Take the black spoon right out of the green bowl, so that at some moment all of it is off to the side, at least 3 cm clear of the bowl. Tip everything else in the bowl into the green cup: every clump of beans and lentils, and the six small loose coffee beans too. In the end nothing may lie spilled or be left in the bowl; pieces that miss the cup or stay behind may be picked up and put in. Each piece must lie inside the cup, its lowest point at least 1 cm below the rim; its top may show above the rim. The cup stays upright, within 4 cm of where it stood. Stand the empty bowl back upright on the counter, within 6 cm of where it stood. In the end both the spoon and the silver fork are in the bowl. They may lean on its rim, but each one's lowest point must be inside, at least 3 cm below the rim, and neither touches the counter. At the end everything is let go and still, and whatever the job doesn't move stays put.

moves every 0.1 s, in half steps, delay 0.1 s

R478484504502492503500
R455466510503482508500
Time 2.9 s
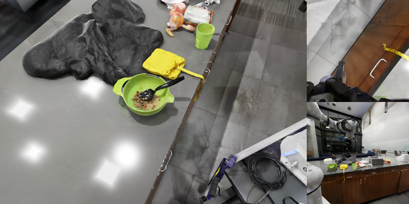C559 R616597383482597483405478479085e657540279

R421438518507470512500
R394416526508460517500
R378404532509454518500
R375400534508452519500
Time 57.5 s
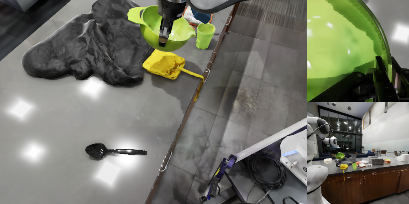C559 R504616372488599504481501402006e621537319

R444526437498508481494
R444528434498508478494
R440532425499510476494
R447528438498506481494
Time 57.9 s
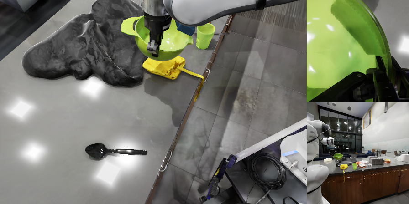C559 R499619363498600505476504403006e614539322

R443534433497506480494
R445538432497508477494
R440542423498510474494
R445536436498506481494
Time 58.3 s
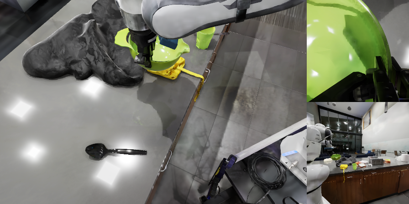C559 R494622354508600505472508404006e605544325

R448552439498506484494
R453566443499506483494
R455580439498506481494
R462566448498502484494
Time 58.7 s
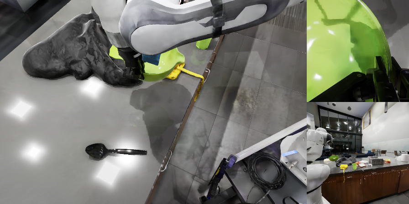C559 R488627347516599505468510406006e595550326

R467576457497500487494
R474586470498500491494
R480598475498500491494
R484580477501498494494
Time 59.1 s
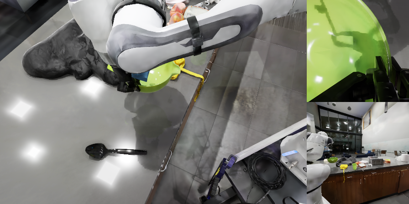C559 R485637342522598504466511406006e588556327

R481586479
R482594481
R485604481
R491590482
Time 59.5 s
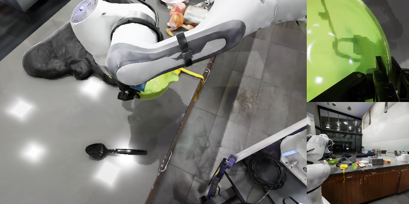C559 R484648342524597504466512407006e585560329

R494588482
R494580482
R494574482
R495570481
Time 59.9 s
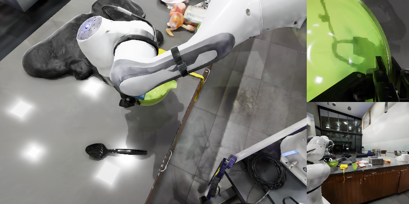C559 R484658342524597503466512407006e583562330

R495562481
R495556481
R497548482
R497544482
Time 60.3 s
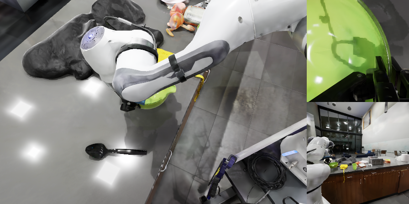C559 R484664342524597503466512407006e582564330

R497544482
R497544482
R497544482
R497540482
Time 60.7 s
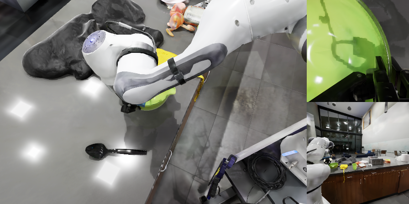C559 R484667342524597503466512407006e581565331

R497534482
R497528482
R497524482
R497524482
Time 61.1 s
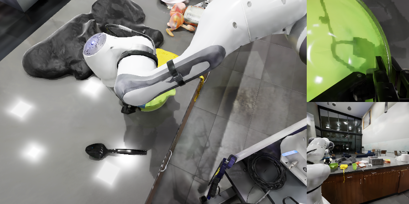C559 R483669342524597504466512407006e581566331

R498522484
R499516488
R501508494
hold
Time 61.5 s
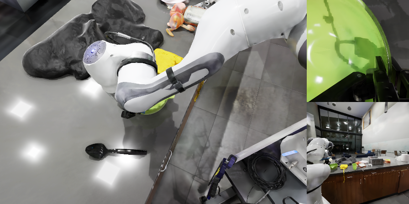C559 R483671340523597505468513406006e580566329

hold
hold
R501500502497502500534
R501500502497502500534
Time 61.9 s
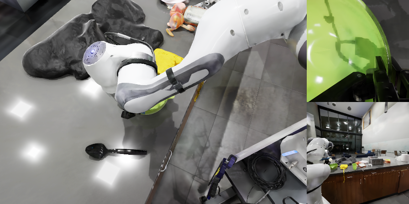C559 R483671340523597505468513406007e580566329

R500500500497502500532
R500500497497500500523
R501500494497500500515
R501500494497500500507
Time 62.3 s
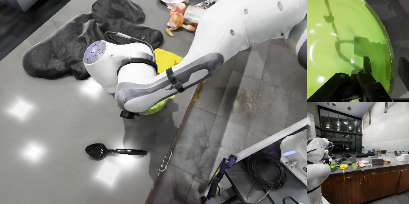C559 R483672340523597506467513406037e580566329

R501500494
R501500494
R499500496
hold
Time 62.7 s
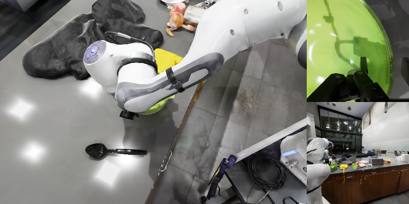C559 R483672340523597505467513406040e580566329

hold
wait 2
R494470495
R485440491498498501500
R485414464499490511500
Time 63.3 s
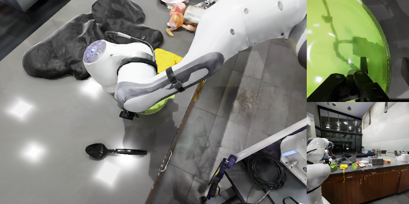C559 R482671339523597504467512406040e580565329

R489396437498482520500
R505418415497474525500
R519450407499470531500
R532480424500474526500
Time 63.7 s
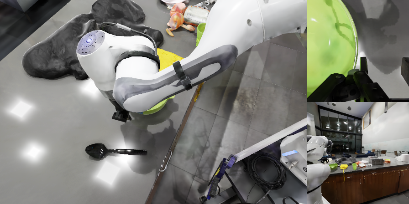C559 R477659330512599503473506404040e584560326

R543500429502474526500
R545506427501474527500
R542504437500476526500
R541512435501476527506
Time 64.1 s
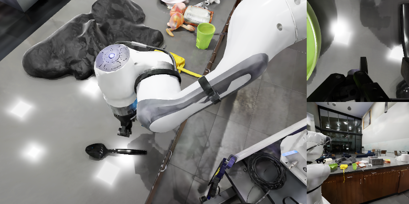C559 R478659316497600501485501401040e592552323

R535522435501476527506
R532526443501478524500
R524546459503482518500
R514562479504486512500
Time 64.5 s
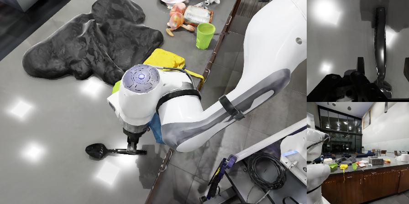C559 R480663305484599498495497400046e596548320

R504568492506490511500
R493574501506492508500
R487574503506496505500
R485566504507498502500
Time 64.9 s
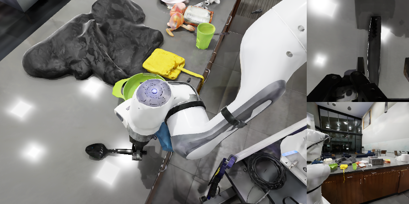C559 R481672303480598497500497400046e594550321

R484556502507500502500
R481542502505500504500
R480532503505500504500
R480526503505500504500
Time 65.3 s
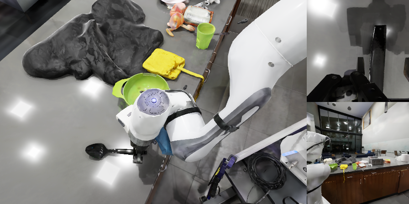C559 R481681302480598497501497400046e590554322

R481524505507500502500
R481522505507500502500
R482524503507500502500
R482524503505500504500
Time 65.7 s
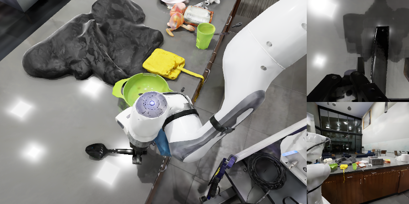C559 R480684302481598497501497400046e588555322

R482520503505500504500
R485514504505500504500
R486508505507500502500
R488504504507498502500
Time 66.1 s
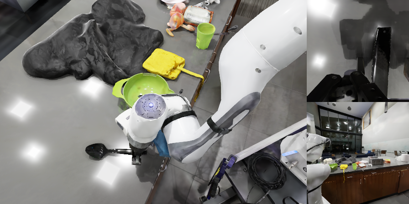C559 R480686302481598497500497400046e586557322

R488504504507498502500
R490504503507500502500
R491504502505500504500
R494504502
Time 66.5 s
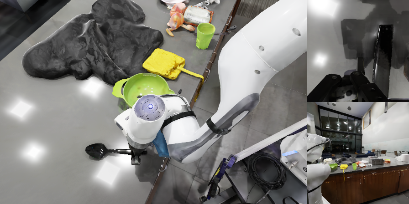C559 R479686303480598498501498400046e586557322

R497502502
hold
hold
hold
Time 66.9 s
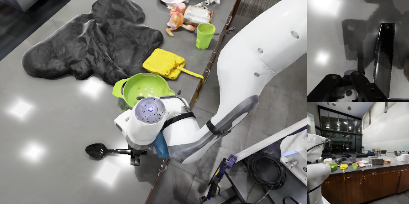C559 R478687303479598499501500400046e585558321

hold
hold
R502500499500500500460
R502500499500500500460
R502500499500500500460
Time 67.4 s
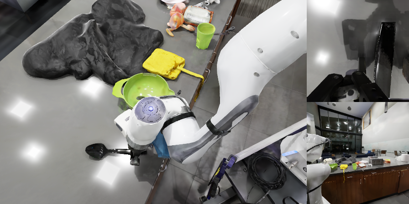C559 R478686303479598499501500400039e585558321

R502500499499500498466
R504502499500500497475
R504502499500500497480
R504502499500500497480
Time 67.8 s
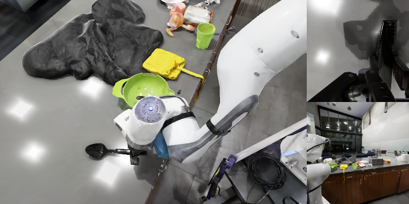C559 R477686303478598500501500400020e585557321

R504502499500500497480
R504502499
R504502499
R504502499
R504502499
R504474499
R504448499
R504404499
R503364500
R510334513497502500490
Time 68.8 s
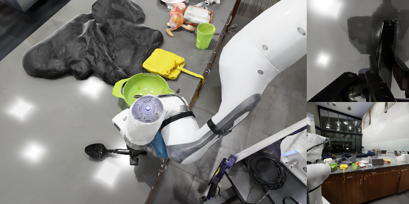C559 R477682302480598500500500400020e587556321

R517324522498504497490
R538342546495516491490
R553364562493524485490
R565404574490530480490
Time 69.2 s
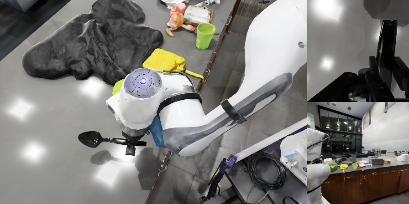C559 R479659305484599500493499400020e597548319

R567434577488532479490
R550460558489524483490
R547470557489526483490
R548472559489532483490
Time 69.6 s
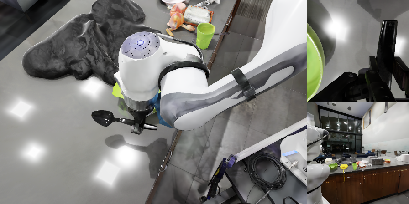C559 R488651316495600498478497403020e604544319

R540472548490528487490
R543468555491532485490
R548464559489534483490
R538466549492530486490
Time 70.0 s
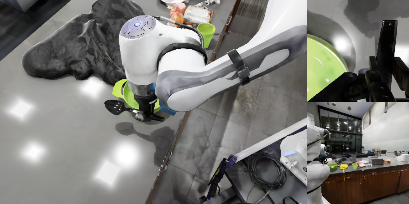C559 R495649324505600495464497407020e605543321

R540464555490532487490
R545464558491536485490
R538468546490530487490
R539472551488530484490
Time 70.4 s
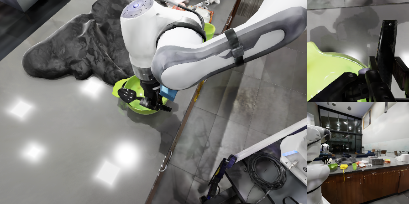C559 R502647333514599490450499414020e606543323

R543478553484534479490
R539504541479530473490
R526528528473524468490
R507532512476516478490
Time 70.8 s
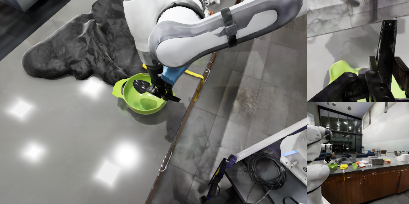C559 R511646341525595483438502421020e605544326

R492542499477510483490
R485538494479508486490
R485532491480506488490
R485526494483506491490
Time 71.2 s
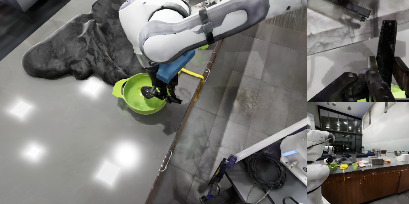C559 R514653341535590473436502424020e598550332

R484520495486506495490
R482514496490506497490
R483510498493504501490
R483508498494504502490
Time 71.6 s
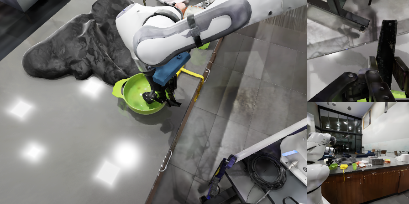C559 R514658341539586469435502424020e594554335

R486508498494504502490
R486508498494504502490
R484504499495504504490
R484500499495504504490
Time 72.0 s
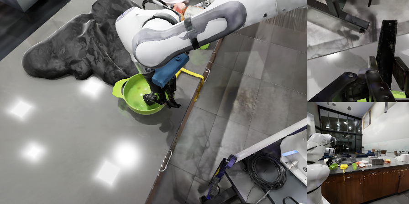C559 R514660340540586468435502424020e593555336

R484496499498504504490
R484494499498504504490
R484494499498504504490
R484494499498504504490
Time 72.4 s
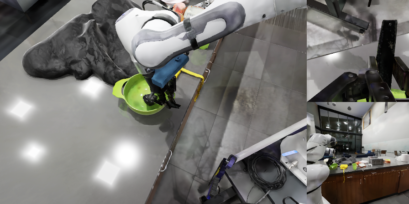C559 R514661341540585467435502424020e593556336

R487496500497504502490
R490498500
R494500499
hold
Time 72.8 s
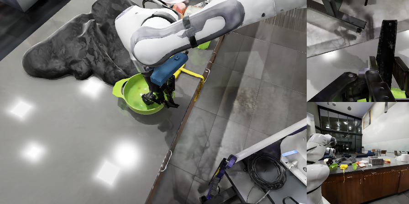C559 R512660341539586466434500425020e593556336

hold
hold
hold
hold
R501498502500500500520
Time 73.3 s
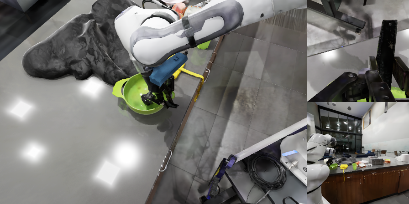C559 R512660340539586466434500425020e592556336

R501498502500500500520
R501498502500500500520
R502500499500500500513
R502500499500500500505
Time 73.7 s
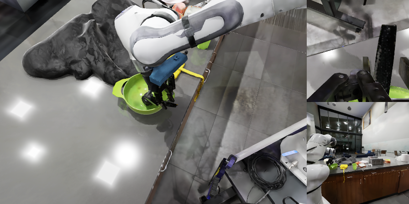C559 R512660341539586466434500425038e592556336

hold
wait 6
R492474509
R480450520
R475418550501496504500
